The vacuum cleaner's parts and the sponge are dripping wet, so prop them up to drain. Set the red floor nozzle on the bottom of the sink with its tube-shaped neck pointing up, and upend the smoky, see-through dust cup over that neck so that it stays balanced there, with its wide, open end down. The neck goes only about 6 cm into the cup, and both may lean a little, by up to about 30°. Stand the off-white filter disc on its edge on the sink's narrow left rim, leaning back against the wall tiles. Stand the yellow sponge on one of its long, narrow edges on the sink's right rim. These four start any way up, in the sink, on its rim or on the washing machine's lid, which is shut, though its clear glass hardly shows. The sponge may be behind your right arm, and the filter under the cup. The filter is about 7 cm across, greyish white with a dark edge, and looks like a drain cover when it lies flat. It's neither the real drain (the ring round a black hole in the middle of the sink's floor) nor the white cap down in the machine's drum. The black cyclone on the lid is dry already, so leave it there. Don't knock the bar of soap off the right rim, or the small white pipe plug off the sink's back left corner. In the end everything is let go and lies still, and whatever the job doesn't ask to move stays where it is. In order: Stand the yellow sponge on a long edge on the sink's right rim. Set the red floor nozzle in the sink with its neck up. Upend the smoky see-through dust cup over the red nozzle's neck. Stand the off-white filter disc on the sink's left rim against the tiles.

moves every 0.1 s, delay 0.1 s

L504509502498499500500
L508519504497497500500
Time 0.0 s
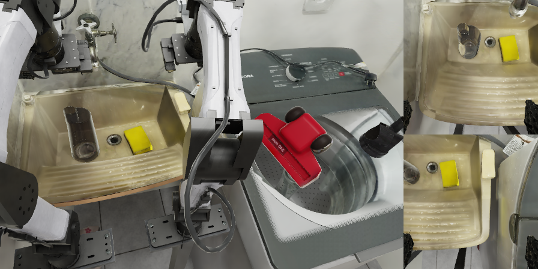C550 R505606391488589544596499529094 L437604372485588545595500532094

L514532506495496500500
L514537509495494501500
L509529510498493502500
L507529513500492503500
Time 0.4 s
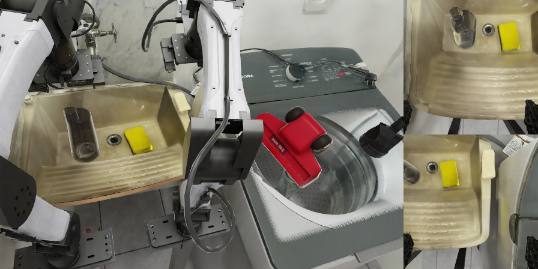C550 R505606391488589544596499529094 L443614372486592538595501532094

L508531514501492503500
L511536514500492503500
L507526513500493503500
L506526514501493503500
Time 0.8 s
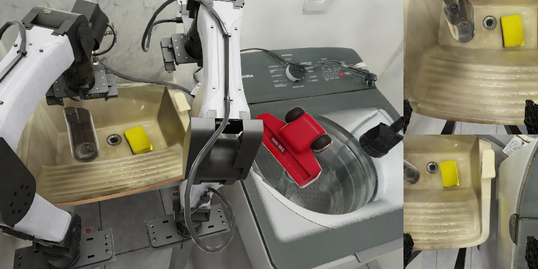C550 R505606391488589544596499529094 L447625374484593533593503536094

L506528515502494503500
L510537514501494503500
L507529512501495503500
L507528515502495503500
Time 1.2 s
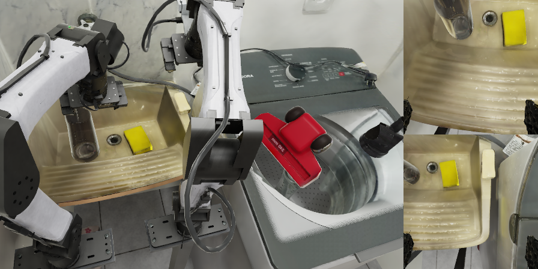C550 R505606391488589544596499529094 L451636377482594530592505538094

L507529517502496503500
L510537517501496503500
L507531513501497503500
L507529515502497503500
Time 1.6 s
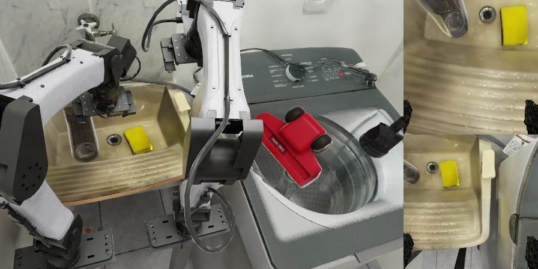C550 R505606391488589544596499529094 L455646380482594528592506540094

L507529518503496503500
L510536521501497503500
L507531515500497503500
L506529517501497502500
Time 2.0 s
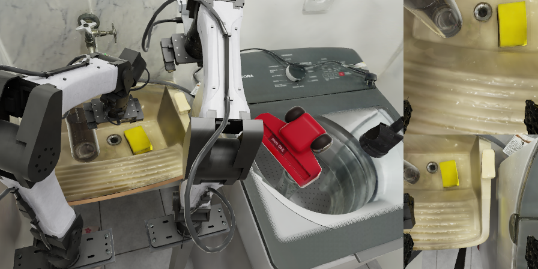C550 R505606391488589544596499529094 L459657384481594527591507541094

L507529518502497502500
L509536521501498502500
L507530516
L507529517
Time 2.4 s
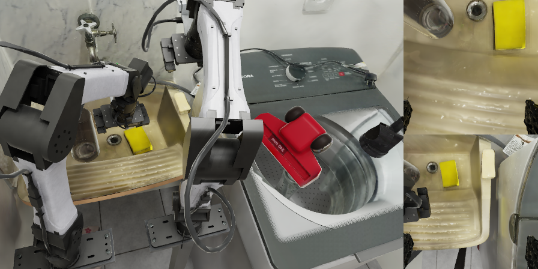C550 R505606391488589544596499529094 L462667389481595525591507542094

L508529521502498501500
L510535524501498501500
L508527521
L510522526503498500500
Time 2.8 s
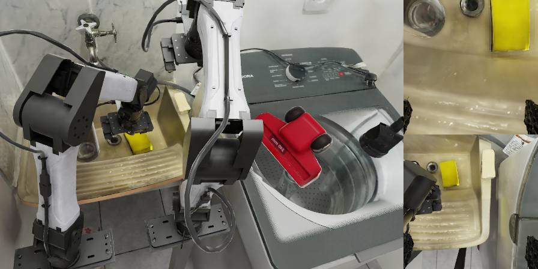C550 R505606391488589544596499529094 L464679393480596522590509542094

L513521530504497499500
L514527532503497499500
L514533529501498498500
L513534527500498498500
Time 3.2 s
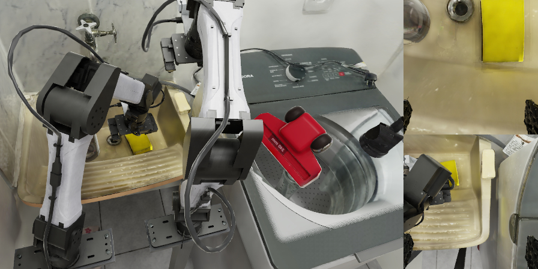C550 R505606391488589544596499529094 L467688400481596522590508544094

L512527524501498498500
L511527525501497497500
L510527523501497497500
L508522520501497498500
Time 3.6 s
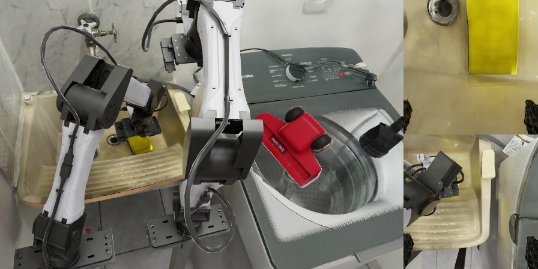C550 R505606391488589544596499529094 L470698407483596521589506544094

L506522516500497498500
L504519514500497498500
L504519514500497498500
L503518511500498498500
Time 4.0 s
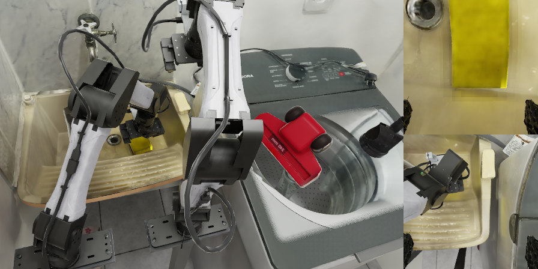C550 R505606391488589544596499529094 L472705411484597521589504546094

L502516509500498498500
L501513508500498498500
L500511509500497498500
L498509508500497499500
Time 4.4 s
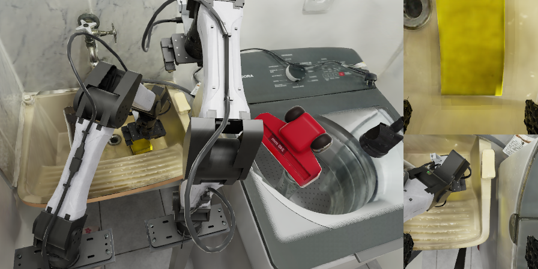C550 R505606391488589544596499529094 L474710413486597520589503546094

L497509507500497499500
L495511506500497499500
L495512506499497499500
L495510505499497499500
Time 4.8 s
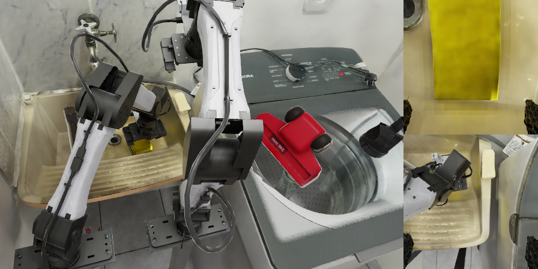C550 R505606391488589544596499529094 L475711414488597521589501546094

L495506505
L495504504
L495503504
L495503504
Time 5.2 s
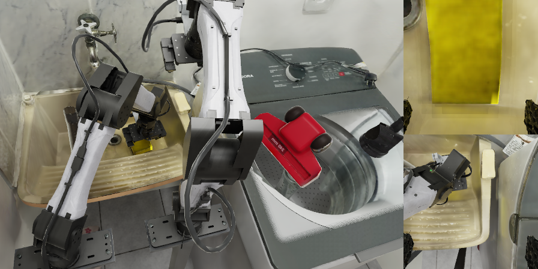C550 R505606391488589544596499529094 L475713414489597520589501546094

L495503504
L495504502
L496503499
L498502498
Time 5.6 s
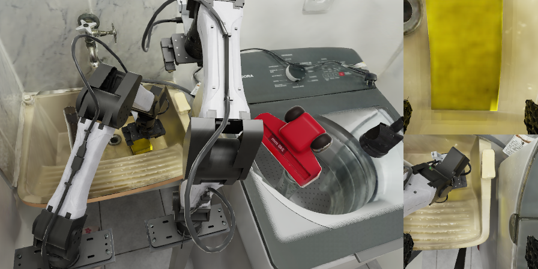C550 R505606391488589544596499529094 L474713415489597520588500548094

hold
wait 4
L499507502
L498514506500500500500
L495521507501500499500
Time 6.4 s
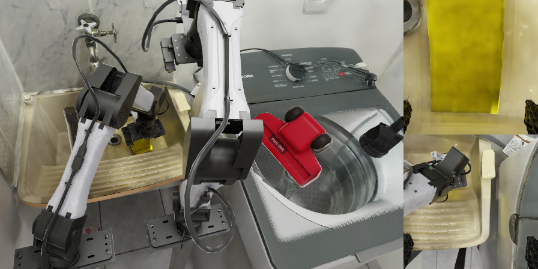C550 R505606391488589544596499529094 L474714416488597520587500548094

L493522507
L494515507
L498511510503501498500
L502508511503502498500
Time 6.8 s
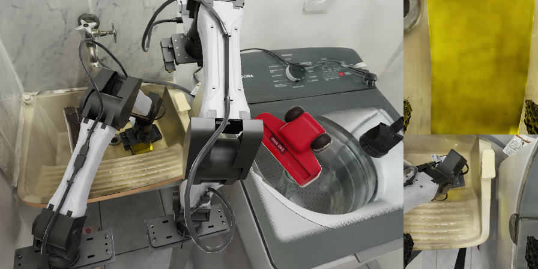C550 R505606391488589544596499529094 L471722415487598517586502550094

L503508511503502498500
L502509509502502498500
L500509507502502499500
L500508506502502499500
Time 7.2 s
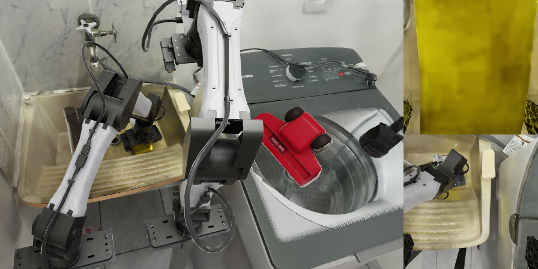C550 R505606391488589544596499529094 L471725417488598518586501551094

L500507505502502499500
L500506505502503499500
L500506505502503499495
L500505503501503499495
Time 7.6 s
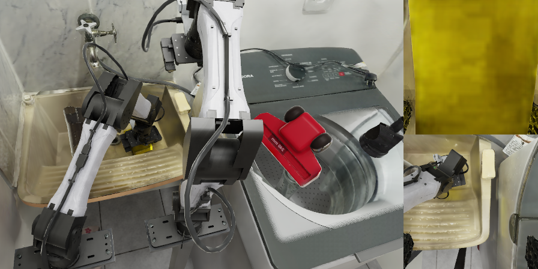C550 R505606391488589544596499529094 L471726418488597519586500551093

L500505502501503500494
L499505500501502500494
L499505500500502500494
L499505499500502500494
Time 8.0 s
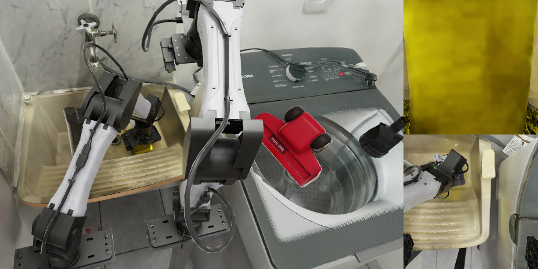C550 R505606391488589544596499529094 L471726419489597520586499551085

L498504498500502501494
L498504498499501501494
L497504497499501501494
L497504496499500501494
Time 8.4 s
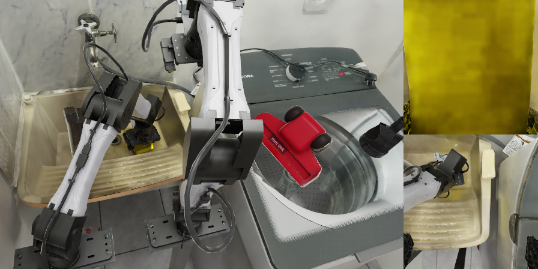C550 R505606391488589544596499529094 L472726420490597522587498549076

L497504495498500501494
L497504495498500501494
L496504494498500501494
L496503495498499501494
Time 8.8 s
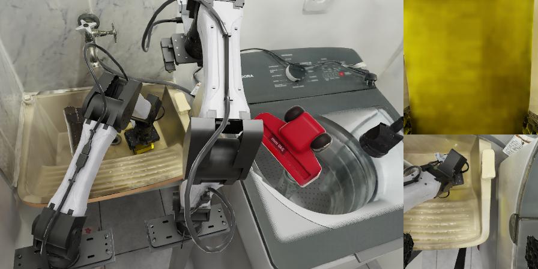C550 R505606391488589544596499529094 L472726420491597523587497548069

L497503495498499501494
L497503495498499501494
L497503495498499501495
L497503495498499501495
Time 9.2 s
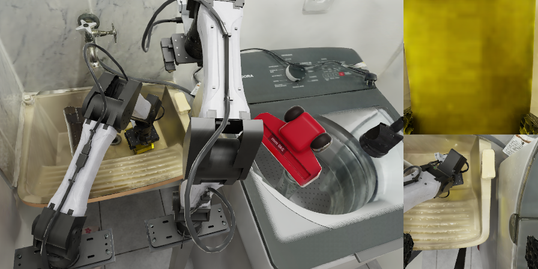C550 R505606391488589544596499529094 L472726420491597523587497548067

L497503495498499501507
L497503495
L497503495
L497503495
L497503495
L497503495
L497503495
L497503495
R499509502498500501469 L497496495
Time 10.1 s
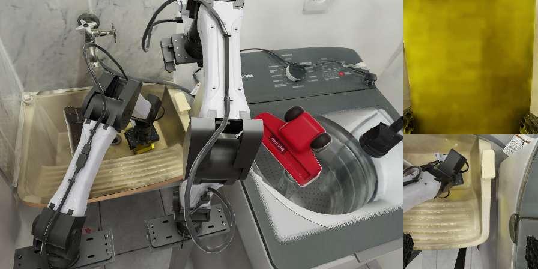C550 R505606391488589544596499529094 L472726420491597523587497548067

R497517505495500503469 L497489495
R495530509493500505484 L498482495502501497500
R492536514493500507500 L498474495505502492500
R490541516493501509500 L499466497509503487500
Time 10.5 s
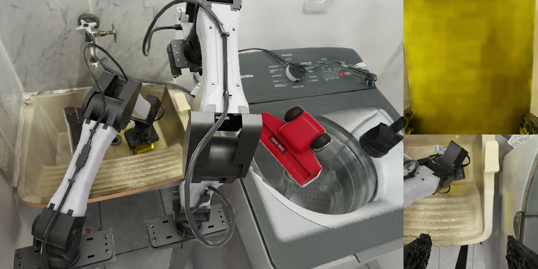C550 R505613391487592538596502529064 L471727419491597523587497548067

R489540519494501511500 L507457506513505482500
R490529517496502510500 L515455517515506482500
R489529518496503511500 L523444522518508479500
R488531517496503512500 L527435525520509476500
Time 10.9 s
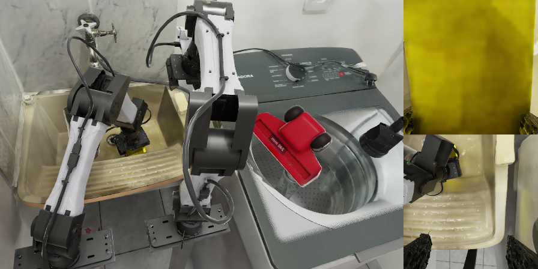C550 R503626394481594529596511527064 L465725413499597524586488549067

R488536515494503513500 L530423523523509473500
R491525512496502510500 L528431526520508478500
R491522512497502510500 L530427527522508477500
R492511509499501508500 L528438529520508482500
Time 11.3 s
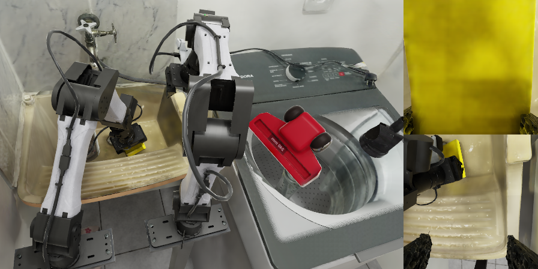C550 R501636398475594523595520524064 L467716411516594531584471545067

R494508506499501506500 L524444527518506486500
R493511506498501506500 L525434527521506484500
R493516505497501507500 L527423522523505480500
R493516503496501506500 L525426522522505482500
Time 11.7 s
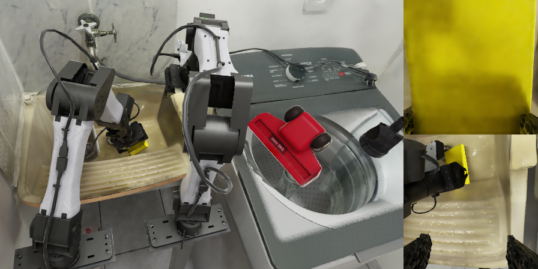C550 R500639400471593523594523524064 L469712409526590534582461542067

R495510502497501505500 L523434528521504485500
R495505503499501505500 L522443529519504487500
R494508503498501505500 L525438517519503483500
R493513503497501505500 L529427509521503479500
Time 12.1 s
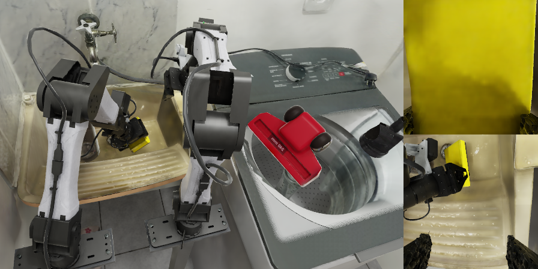C550 R499642400470593521594525524064 L472705409534586539578452539067

R494512502497501505500 L527427514521503481500
R495508501498501504500 L524434523521503484500
R495505501498501504500 L523441523519503486500
R494507501498501504500 L527438511519504482500
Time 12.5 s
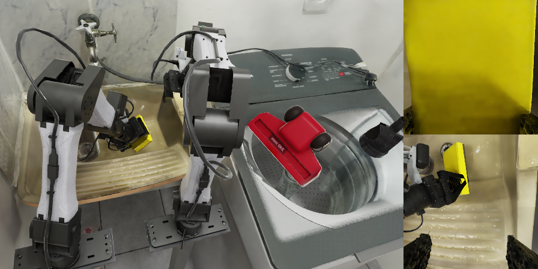C550 R499645401469593520594527523064 L474699406542580544573442537067

R493510501498501504500 L532429501521506478500
R493509500497501504500 L530429508522506480500
R494507500498500504500 L529434510520506482500
R494504500498500504500 L533436503519508480500
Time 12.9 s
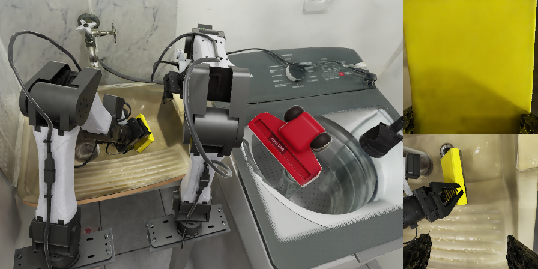C550 R498647401468593520594527522064 L477693403549572548566433533067

R494503499498500504500 L538431494519510476500
R494503499498500504500 L535434496518510479500
R495503499498500503500 L531439503517509482500
R496502499498500503500 L532436504519510482500
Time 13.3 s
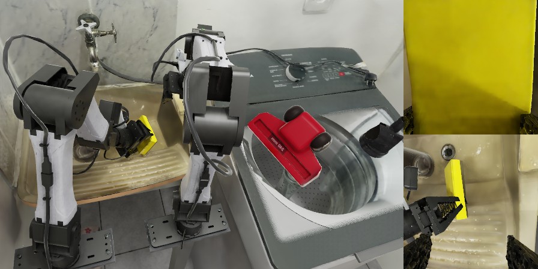C550 R498647402467592520593528522064 L481689398558565549557424531066

R497501498 L535433498520511480500
R498501498 L534435498520511482500
L534434499519511482500
L533434500519511482500
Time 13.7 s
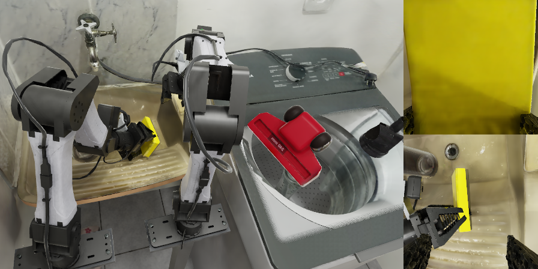C550 R497648401465592519593531522064 L484685394566557549550418529066

L531435499519511483500
L530438499518511484500
L528441500518510485500
L526442500518510486500
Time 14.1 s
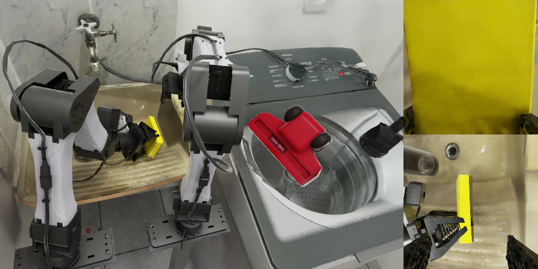C550 R497648401465592519593531522064 L488682391572550548543413526066

L525443500517509487500
L524444500517509488500
L524444499517509488500
L523445499517509488500
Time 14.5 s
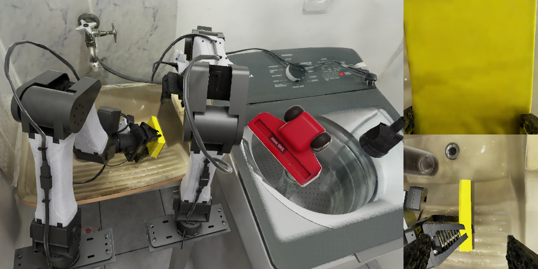C550 R497648401465592519593531522064 L490679390576546547538411525066

L521447501517509490500
L519449503517508491500
L518450504517508492500
L518451504517508492500
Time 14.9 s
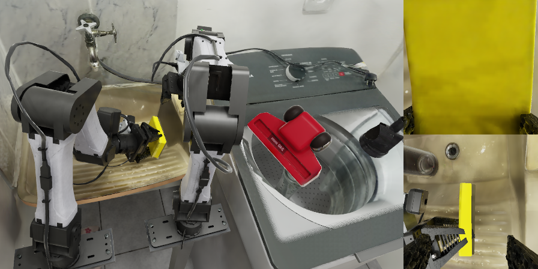C550 R497648401465592519593531522064 L491678389577543547535410525066

L518451503516508493500
L515456503515507494500
L510466504512505495500
L504480504508502497500
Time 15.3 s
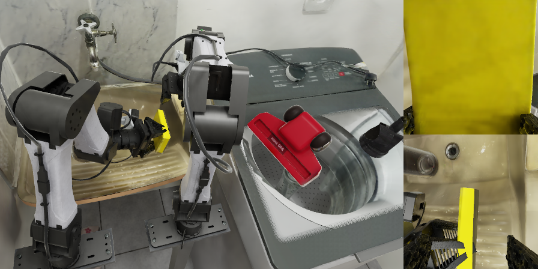C550 R497648401465592519593531522064 L495669389582535546532406515066

L502491503504501499500
L500496502
L500497502
L500498502
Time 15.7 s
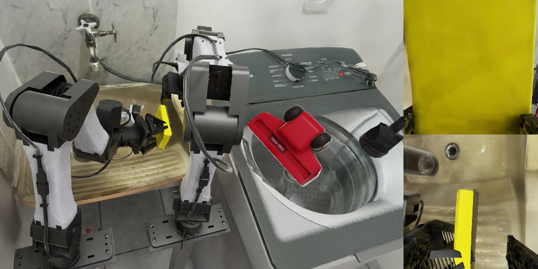C550 R497648401465592519593531522064 L495666389583531546530405510066

L500499502
hold
hold
hold
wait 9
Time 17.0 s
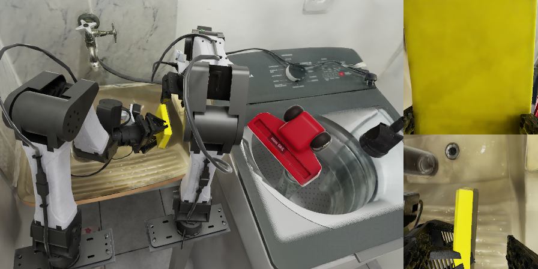C550 R497648401465592519593531522064 L496666390583531546530405509066

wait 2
R497506503500501499500
R493513506
R490521507499503498500
R488524510499504497500
R492520511500504497500
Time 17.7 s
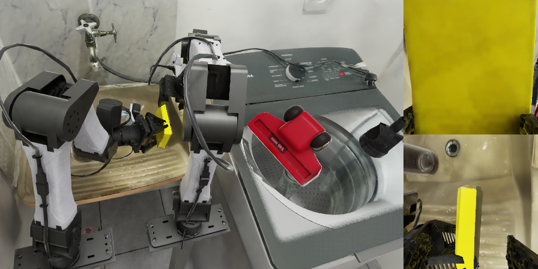C550 R495651400465592516593531521064 L496666390583531546531405509066

R494517512501504498500
R497515513503503499500
R496515512502503499500
R496514510
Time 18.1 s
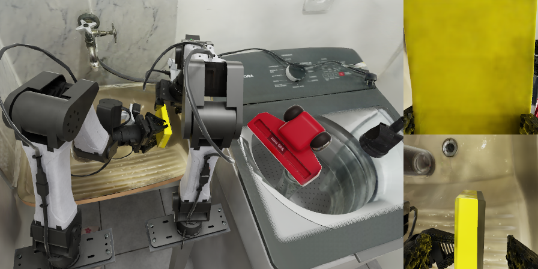C550 R492656401467593516594530518064 L496666390583531546531405509066

R496512510
R497512509
R498510508
R498511507
